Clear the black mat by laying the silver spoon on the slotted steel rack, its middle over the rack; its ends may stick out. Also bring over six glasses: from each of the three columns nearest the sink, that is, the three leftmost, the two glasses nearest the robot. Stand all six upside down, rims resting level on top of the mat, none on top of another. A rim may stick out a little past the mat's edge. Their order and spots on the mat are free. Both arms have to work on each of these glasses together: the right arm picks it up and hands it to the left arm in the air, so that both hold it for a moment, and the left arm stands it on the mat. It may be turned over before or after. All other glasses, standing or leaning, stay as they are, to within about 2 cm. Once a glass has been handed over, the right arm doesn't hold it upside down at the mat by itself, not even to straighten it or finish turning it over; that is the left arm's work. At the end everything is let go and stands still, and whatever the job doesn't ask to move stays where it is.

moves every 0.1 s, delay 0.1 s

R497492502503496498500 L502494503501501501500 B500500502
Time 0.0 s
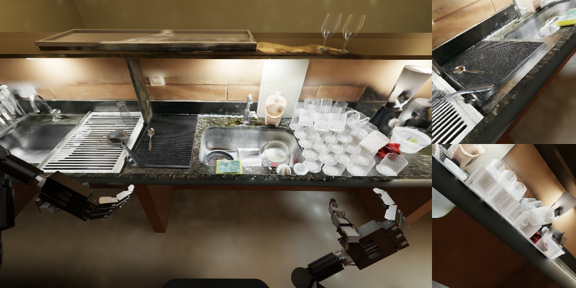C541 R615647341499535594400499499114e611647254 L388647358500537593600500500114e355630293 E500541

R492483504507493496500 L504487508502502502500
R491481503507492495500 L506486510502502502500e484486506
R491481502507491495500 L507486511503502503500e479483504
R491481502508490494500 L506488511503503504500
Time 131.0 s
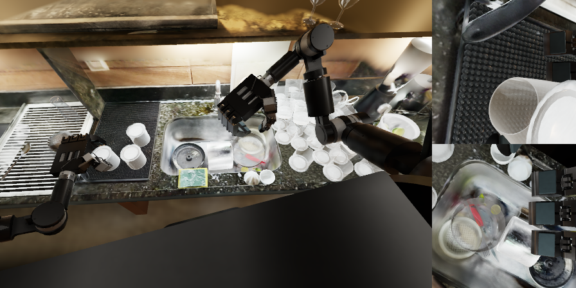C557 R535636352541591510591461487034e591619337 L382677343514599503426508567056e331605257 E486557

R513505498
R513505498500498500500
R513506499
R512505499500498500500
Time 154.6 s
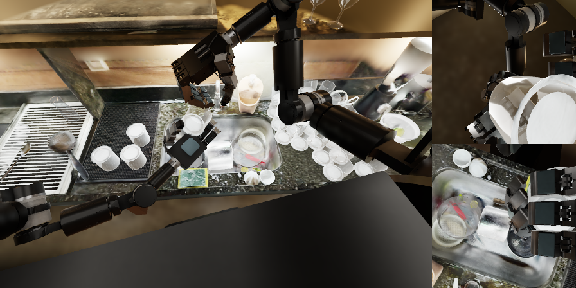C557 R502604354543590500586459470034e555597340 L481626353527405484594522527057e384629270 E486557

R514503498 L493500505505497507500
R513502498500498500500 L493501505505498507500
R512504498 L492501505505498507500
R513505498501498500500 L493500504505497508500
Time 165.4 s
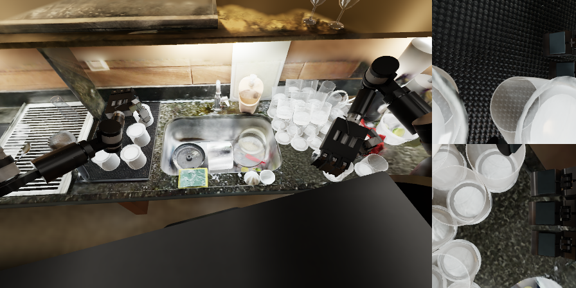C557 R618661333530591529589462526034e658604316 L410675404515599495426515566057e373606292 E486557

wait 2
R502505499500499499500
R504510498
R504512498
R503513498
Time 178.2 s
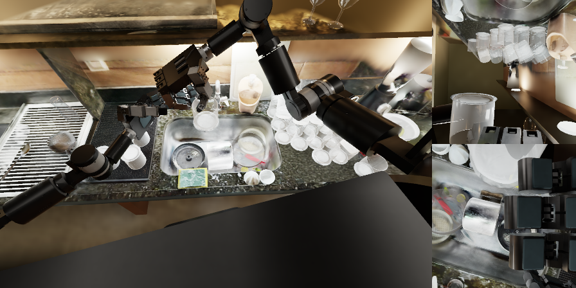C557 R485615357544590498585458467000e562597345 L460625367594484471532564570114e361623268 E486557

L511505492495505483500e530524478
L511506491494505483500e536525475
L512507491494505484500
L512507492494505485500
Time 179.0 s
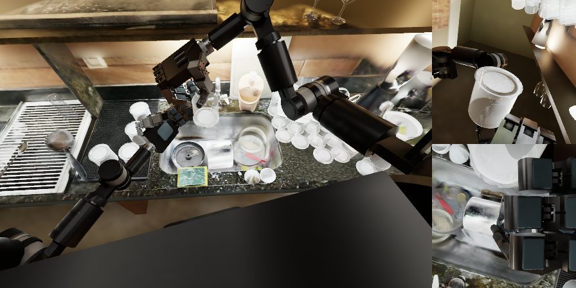C557 R482610359544590498585458468000e555594345 L466625362571437468569550552114e389637250 E486557

R502495500e504496502 L507500492490505479500
R500496499e500499500 L509503493491505483500
L510504493491505484500
L510504493490505484500
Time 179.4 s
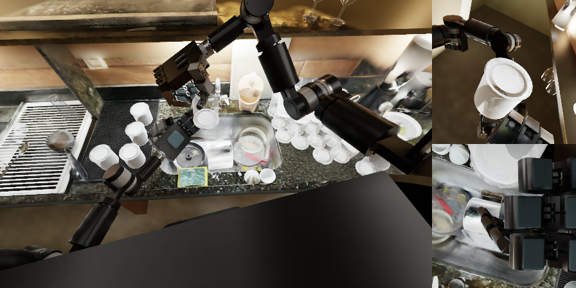C557 R483614358544590498584457467000e557597345 L470631358548417472584536540114e403640246 E486557

L510505493491505485500
L510504493490506485500
L510503494490506485500
L510504493491505487500
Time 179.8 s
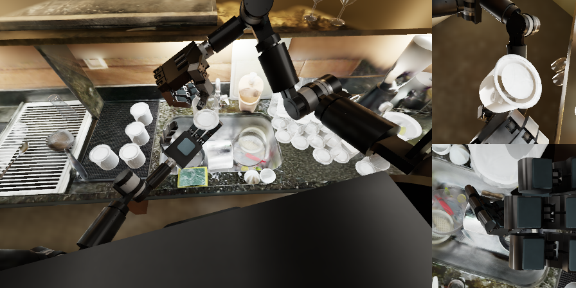C557 R483614358545589498584457467000e558597345 L475633355525405483594520528114e407639245 E486557

L508504494490504488500
L506502495493503492500
L506500496494503493500
L507499496493503491500
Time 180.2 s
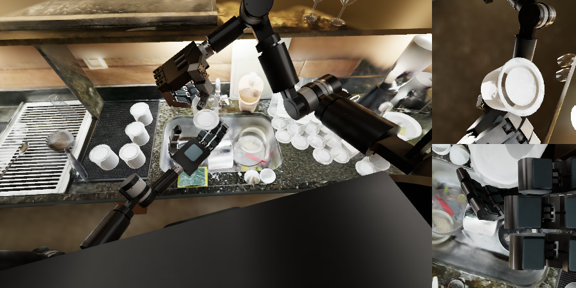C557 R483614358545589498584457467000e558597345 L478635353509401494598508520114e408639244 E486557

L507499495493503492500
L504499497496502495500
L512492491496502495500
L520485486493503492500
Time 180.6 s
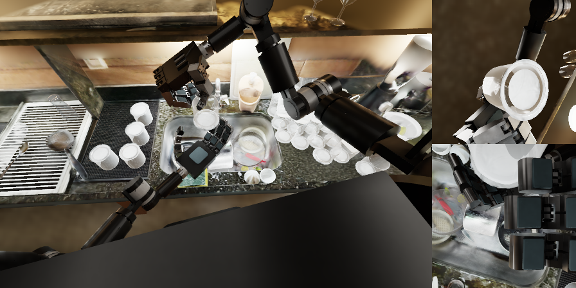C557 R483614358545589498584457467000e558597345 L481634351497400504599498516114e408639242 E486557

L513490490496502496500
L503497498e496500501
hold
hold
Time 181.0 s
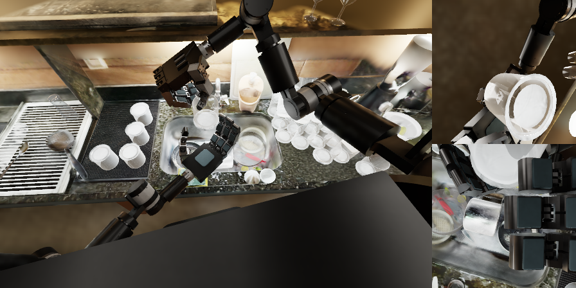C557 R483614358545589498584457467000e558597345 L485630347492401508599493514114e408640240 E486557

hold
hold
L502491502502500500500
L503483504504501501500
L503480503504501502500
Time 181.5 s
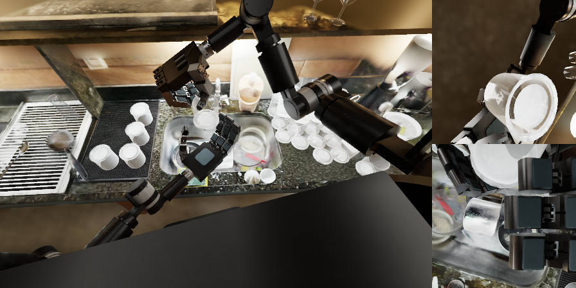C557 R483614358545589498584457467000e558597345 L486628348493401507599494514114e407639241 E486557

L502479501504500502500
L501479500503500501500
L501479499
L502487499501500501460
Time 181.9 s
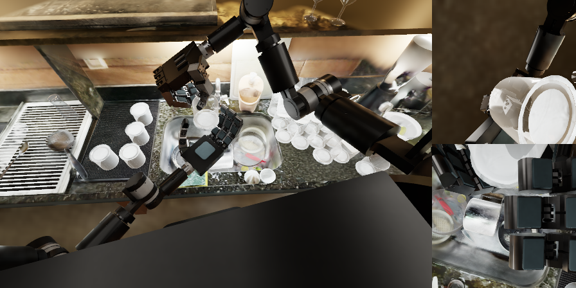C557 R483614358545589498584457467000e558597345 L487619348494400502599495513114e403639245 E486557

L503495500501500501460
L504497501500500500485
L504497501500500500480
L504497500
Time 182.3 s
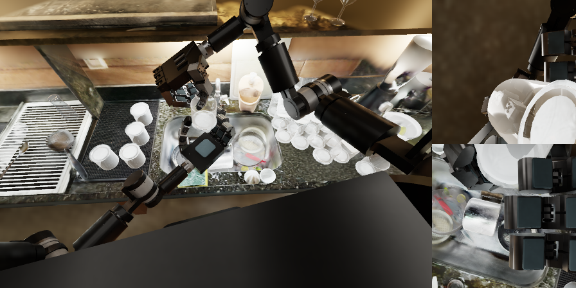C557 R483614358544590498584457467000e558597345 L487617349495400502599495513057e401639247 E486557

L504497500
L503497500
hold
hold
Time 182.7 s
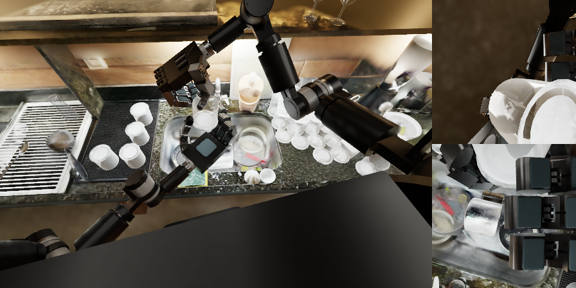C557 R483614358545589498584457467000e558597345 L488617349495400502599495514057e402639248 E486557

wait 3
R500499500500501500533
R500499500500501500533
R500499501500500500511
hold
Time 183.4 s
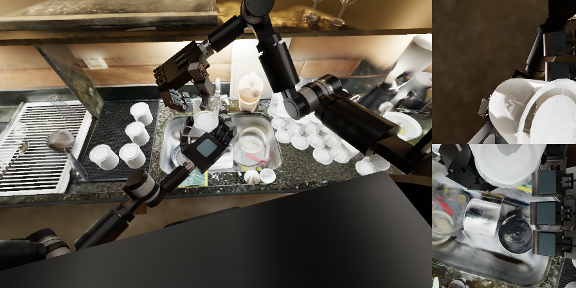C557 R483613358545589497584457467035e557597344 L489617349496400502599496513057e402639248 E486557

R500494500 L499506501
R500488500 L499512500
R500487499 L500513500
R500487499 L501514500
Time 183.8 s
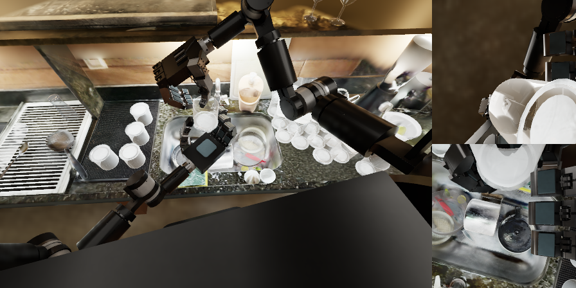C557 R483610358544590497584458466033e553595342 L489619349495400501599496513057e405639246 E486557

R500486499 L500513500
R499486499 L500513499
R506490500 L495506501503498503500
R512494499 L491500502507496507500
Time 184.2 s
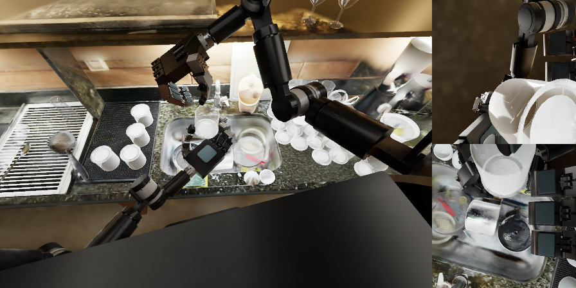C557 R485606357544590497584458467033e549591338 L491627348497400500599498514057e413637243 E486557

R513497499 L490501503507496508500
R513497499 L489501502507497508500e492503502
R513497499 L489501502508496509500
R513498499500499500500 L489502503507496509500
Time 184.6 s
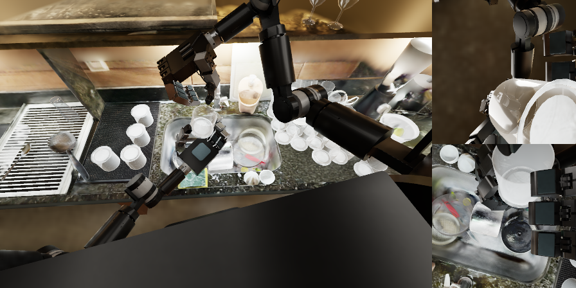C557 R490605357544590497584458467033e551593338 L487627349510401489598508520057e413637243 E486557

R514498499 L490501502507496509500
R514498500500498500500 L490501502508496509500
R513499500 L489501503507496509500
R513500499500498501500 L489500503506496509500e490504499
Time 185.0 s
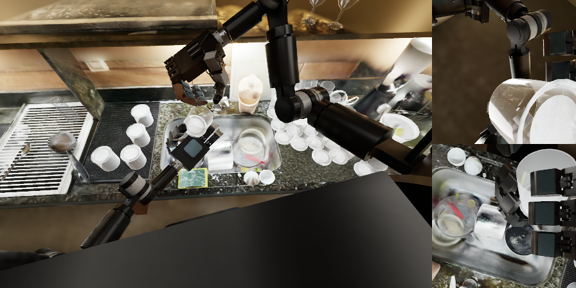C557 R496604356544590498585458469033e553594339 L482627350524405479595518527057e411638243 E486557

R514500499 L489501502507496510500
R514500499500498500500 L489501502507496510500
R513502499 L490501503506496509500
R514502499500498500500 L490501502506496510500
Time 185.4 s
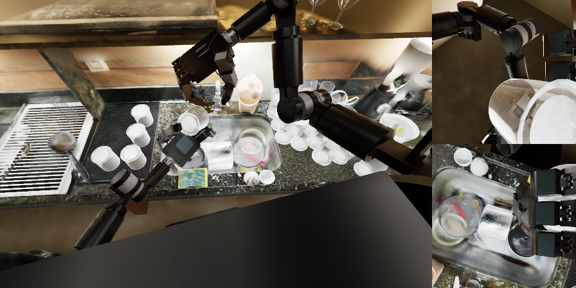C557 R502604356543590500586458471033e555595340 L478627351540413471589529535056e408639243 E486557

R514502500 L489501502506496510500
R513503499500498500500 L489502502506496510500
R513504499 L490502503506496510500
R513503500500499500500 L490501503505496510500
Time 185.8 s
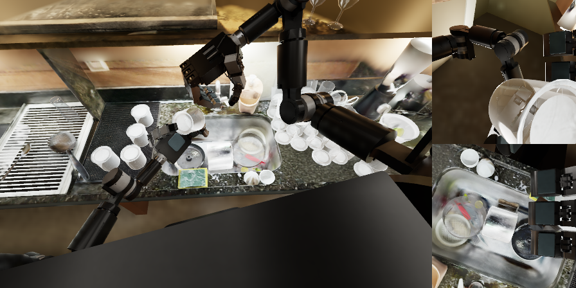C557 R508605355543590501587459473033e557597340 L474628352555424466581539544056e404639242 E486557

R513504499501498500500 L488501503506495511500
R512505499 L487502502507495513500
R512505499500498500500 L486502503506495513500e478503499
R512505499 L486502503506495514500e475503500
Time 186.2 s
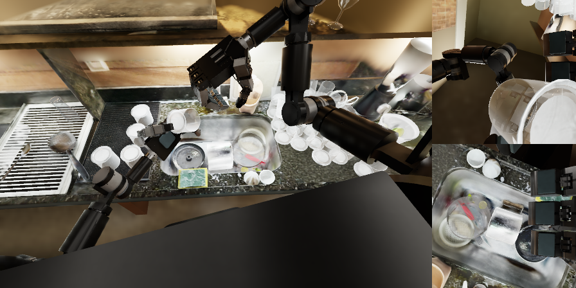C557 R513607355543590503588459475033e559600340 L468629353570439463570548554056e399640241 E486557

R512506499500498500500 L486502503506495514500
R512506500 L487502503506495514500
R513505500500498501500 L487502503506495514500
R513506499 L487502502506495515500
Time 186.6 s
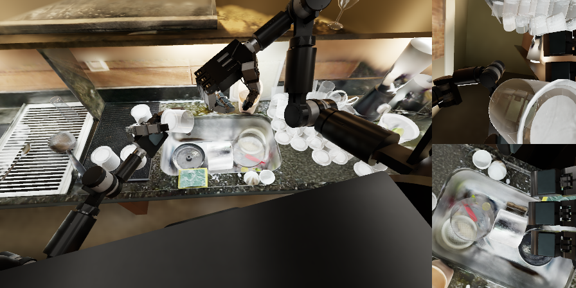C557 R518610355543590504588459477033e562602340 L463630354584459464554556563056e387640242 E486557

R512506499500498500500e514508504 L487502503505495513500e442486522
R512506499e516507505 L488502503504496512500
R513505500500498500500 L489502503504496512500
R513505500 L488500503502497508500e480492506
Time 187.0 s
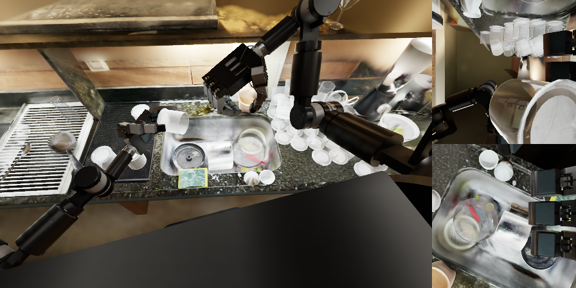C557 R524613354543590506589459480033e567605341 L458631355593480468538560570057e368635249 E486557

R513506499500498500500 L490500502502498507500
R512506499 L490500502502497506500
R512506499500498500500e518507504 L490501503502497506500
R512505499e520507504 L491501502501498506500
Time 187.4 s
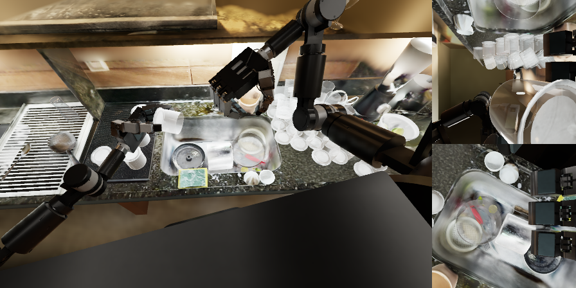C557 R529615354542590507590459482033e570607341 L454632356595492471527561574056e361632251 E486557

R513505500500499500500 L490501502501498506500
R513506500500498500500 L488501504502498506500
R512506499 L487502503502498507500
R512506499500498501500e518506502 L487502503501497507500
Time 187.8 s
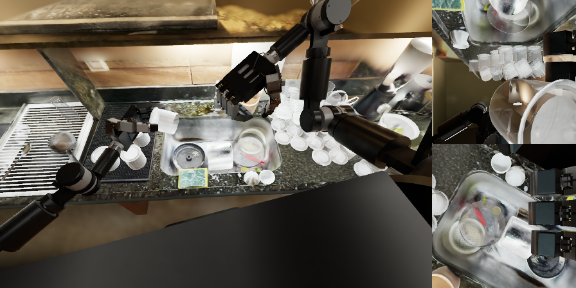C557 R534618353542590508590459484033e577610342 L449633357597503474519562576056e356629252 E486557

R512505500e520506503 L488502503501497506500
R513505500500499500500 L488502503501498506500
R513506499500498500500 L488502503501498507500
R513506499 L487502503501498507500
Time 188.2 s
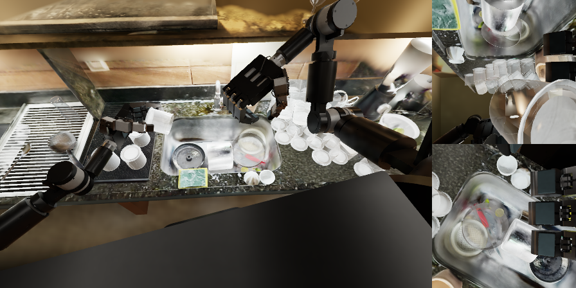C557 R540620353541591510591460487033e583612342 L444634359596514478509562578056e350625253 E486557

R513505500500499500500e519504502 L487502503502498507500
R512505500500498500500e521504503 L488502502502498506500
R512505500 L489502502501498506500
R512506499500498500500 L488502503501497507500
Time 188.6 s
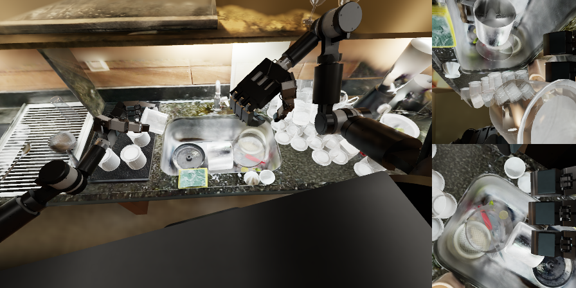C557 R545623353541591511591460489033e589613342 L439636360595525481500560580056e346622254 E486557

R513506499 L487502503501497507500
R513505499500499500500e519503500 L487502503501498507500
R512506500500498500500e521503501 L488502503501498506500
R513506500 L488502503500498506500
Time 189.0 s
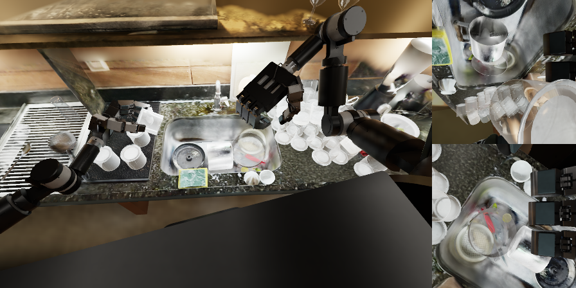C557 R551625352541591512591460492033e595615341 L433637361592536485491558581056e342618255 E486557

R513505499500499500500 L488502503500498507500
R513506499500498500500 L488502503501498507500
R513506499500498501500 L488502503501497507500
R512505499e519501500 L488502503501497506500
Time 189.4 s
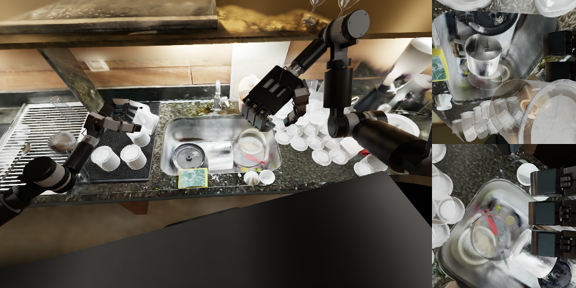C557 R555628352540591513592461494033e600616340 L428638362588546488482556581056e339615256 E486557

R512505500500498500500e521500500 L488501503500498506500
R513505500 L488502503500498507500
R513505499500499500500 L488502503500498507500
R513506499500498500500 L488502503500498507500
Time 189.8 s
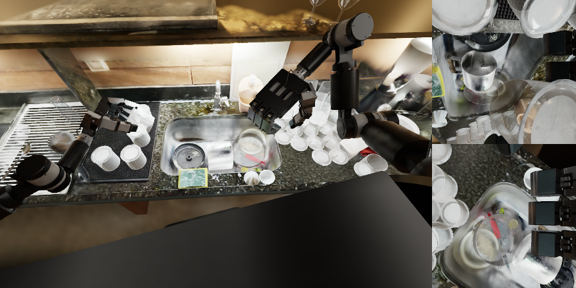C557 R561630351539591515592461496034e607616340 L423640363583555491473553580056e336612256 E486557

R512505500 L489501503501498506500
R512505500501499500500e519499499 L489502503501498506500
R512506499501498500500e521498499 L488502502500498507500
R513506499 L487502503500498507500
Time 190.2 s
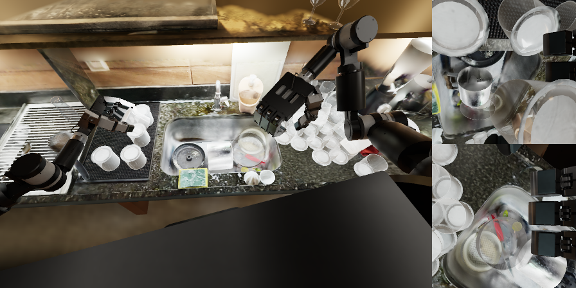C557 R566633351539591517592461498034e612616338 L418641364577564494465549580056e334609257 E486557

R513505500500498500500 L488502503500498507500
R513505500 L489502503500498507500
R512505499500499500500e516498498 L489501503500498506500
R512505499500498500500e518498498 L488502503500497506500
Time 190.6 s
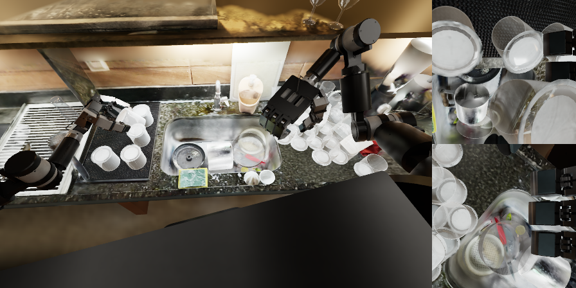C557 R571636351538591518592461501034e617616337 L413642365569572496457545579056e333607258 E486557

R513506499 L488502503500497507500
R513506499500499501500 L488502503500498507500
R512505499500498501500 L489502503500498506500
R512505500 L489502502499498507500
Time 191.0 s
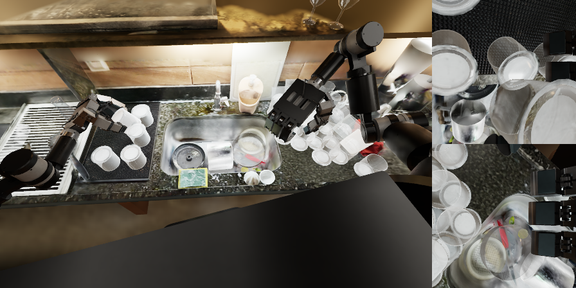C557 R576638350537591519592462503034e623615336 L408644367561579498450540577056e332605258 E486557

R513505500500499500500 L488502502499498507500
R513505499500498500500e517495498 L488502503500498506500
R513506499e518494498 L489502503500498507500
R513505500500499500500 L489502503499498507500
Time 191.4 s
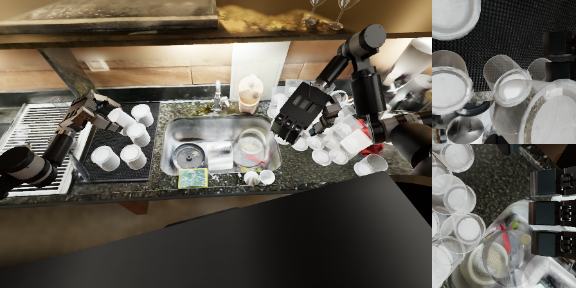C557 R582641350536591521592462506034e628614334 L403645367551586499444534575056e331603259 E486557

R512505500 L489502503499498506500
R512505499500498500500 L489502503499498506500
R513505499 L488502503499498507500
R513506499500498500500e515495498 L488502503499498507500
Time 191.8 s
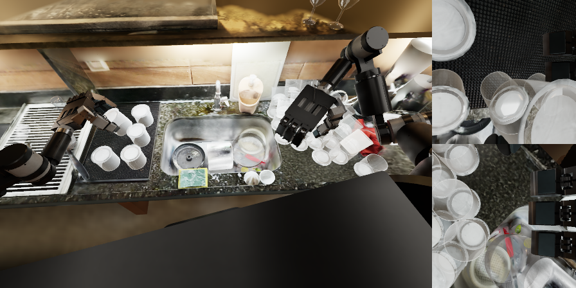C557 R587643349536591521592462508034e632614333 L398646368542591499439529573056e331602260 E486557

R512506499e516494498 L489502503500498507500
R513505500500499500500 L490503503500498507500
R513505500 L490505503499498507500
R512505499500499500500 L490506503499498506500
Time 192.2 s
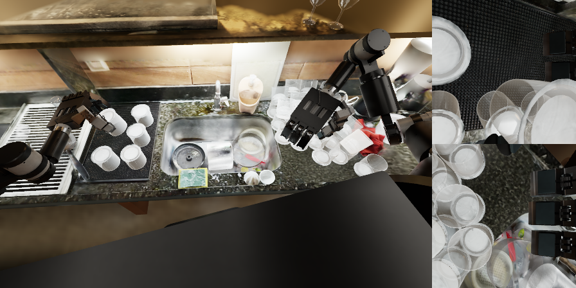C557 R592646349535591523592462510034e637612331 L392647370531595500433522571056e331602261 E486557

R513505499500498500500 L490506502499498506500
R512505499 L490505502499498507500
R512505499500498500500e512494499 L492506503499499505500
R512506499500496500500e512493500 L493509503499499504500
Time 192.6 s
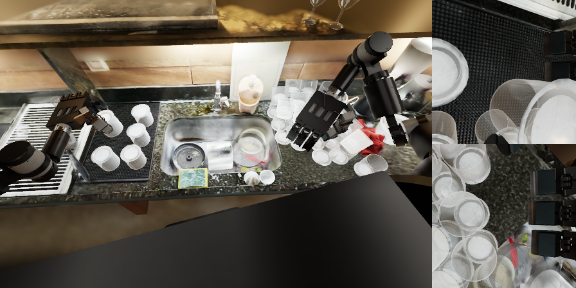C557 R598648349534591524592462513034e640611330 L388650370521598499429516569056e331602262 E486557

R513506500500497500500 L492510502499499505500
R513506500500497500500 L492510502499499504500
R512505500500497500500 L492510502499499504500
R510505499500495500500 L494511501
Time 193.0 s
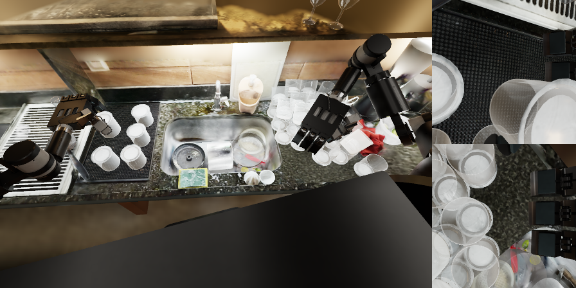C557 R603651348532591526591463517034e642609330 L384654372514599498427512567056e332603262 E486557

R510505499500493500500 L496512501
R510505500500492500500e503496504 L496513501
R509505500500492500500e504495504 L497513501
R509504500500494500500 L497512501
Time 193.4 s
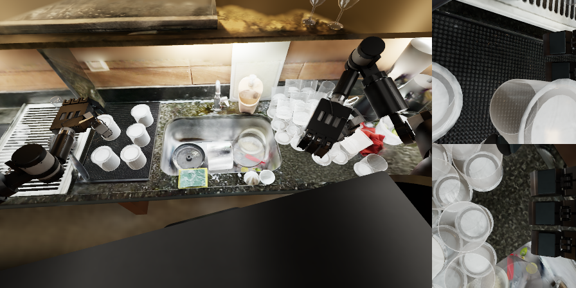C557 R607654348529591529589463527034e642609331 L382660372513599497427511567056e334605262 E486557

R508505500501494500500 L498512500
R508506500500493499500 L499512500
R508505500500493499500 L500512500
R507504500500494500500e505495503 L500510500
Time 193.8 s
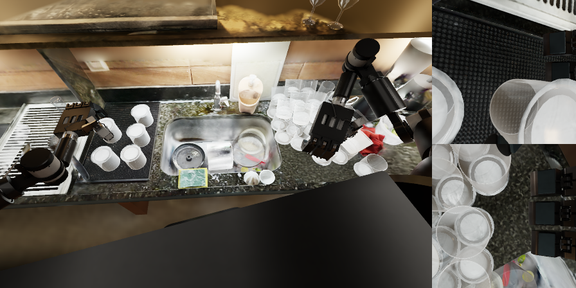C557 R611656348527591532585462536034e642608332 L381665372513599497427511567056e335607261 E486557

R506504499500495500500e507493503 L500509500
R506503500500496500500 L500508500
R504502501500497500500 L500506500
R504502500500497500500 L500505500
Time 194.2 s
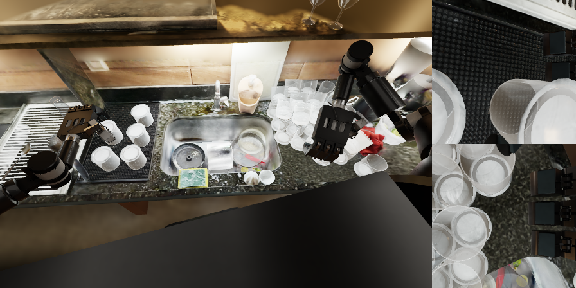C557 R613658347524591534582462543034e643607333 L381669372513599497427511567056e336609260 E486557

R504502500500496500500 L500506501
R504502500500497500500 L500506501
R503502500500497500500e504496502 L500505500
R503502500e504496502 L500504500
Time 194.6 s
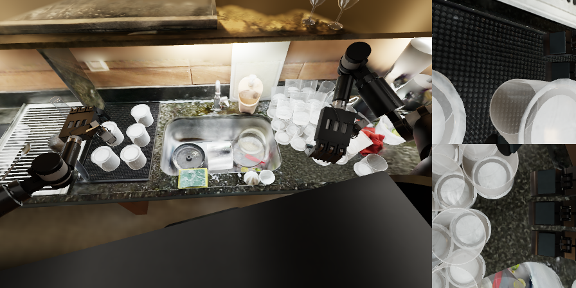C557 R615659347522591535580462547034e643607333 L380671372513599497427511567056e337611260 E486557

R503501501501498500500 L501504500
R502501501 L501504500
R502501500500498500500 L500503500
R502501500 L500502500
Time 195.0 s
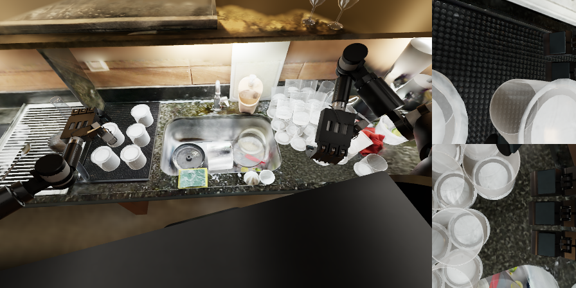C557 R616660347521591536578462549034e643606333 L381673372513599497427511567056e338612260 E486557

R502501500500498500500 L500502500
R502501500 L501502500
R502501501 L501502500
R502501501500499500500 L500502500
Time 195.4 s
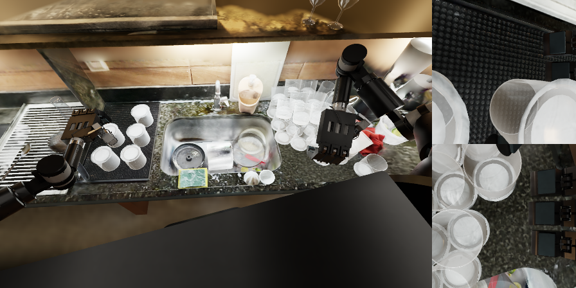C557 R617661347520591537577462551034e643606333 L381674372513599497427511567056e339612260 E486557

L500502501
R501501500500498500500e503496502 L500502501
R501501500e504496502 L500502500
R502500501 L500502500
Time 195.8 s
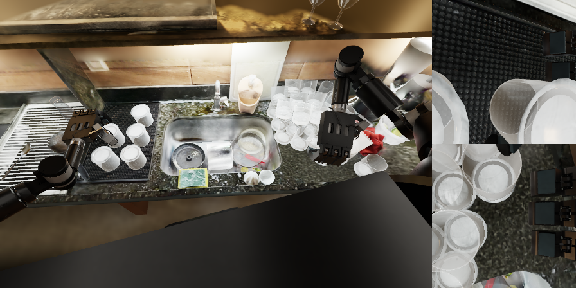C557 R617661347520591537575462554034e643606334 L381675372513599498427511567056e339613260 E486557

R502500501500499500500 L500502500
R501501500 L500502500
R501501500500499500500 L501502500
hold
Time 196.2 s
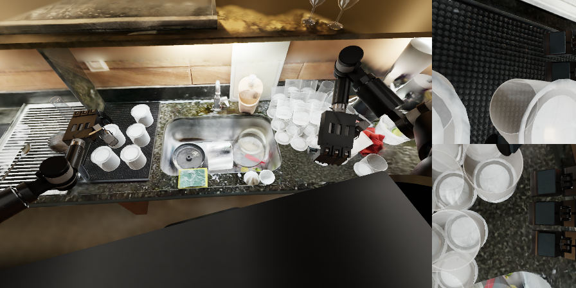C557 R618662347519591537575462554034e643605334 L381676373513599498427511567056e340613260 E486557

hold
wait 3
R497504502501499500500
R494509503
R495512502
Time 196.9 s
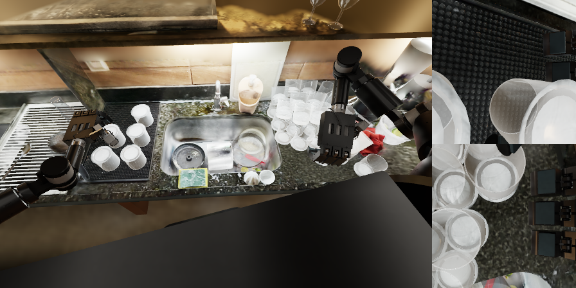C557 R617663348518591538574462555034e643606334 L381676373513599498427511567056e340613260 E486557

R496513501
R497512501
R499512501
R500512500
